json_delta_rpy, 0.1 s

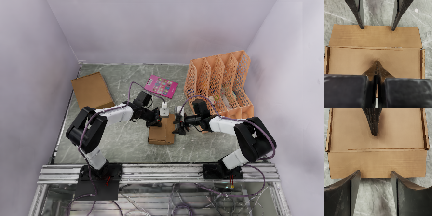R 233 -64 54, 7 87 -49, 100 -9 -2, 56. L 239 13 69, -7 -79 -60, -100 7 3, 0. Camera -186 43 943, 52 -4 -85, -1 -100 4

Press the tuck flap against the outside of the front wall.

{"right": {"grip": 0.62}}
